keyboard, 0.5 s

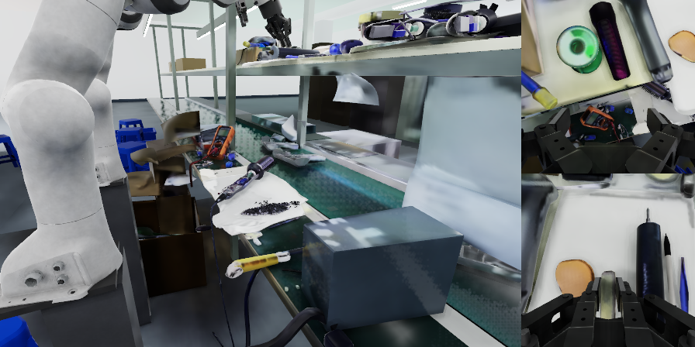R 93 -118 1135, 45 84 30, 56 0 -83, 17. L -69 -217 1342, 24 97 4, 15 0 -99, 85. Camera 399, 0 34 94, 100 0 0

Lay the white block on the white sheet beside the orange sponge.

R> d2 f18 w2 k1 j2 x17
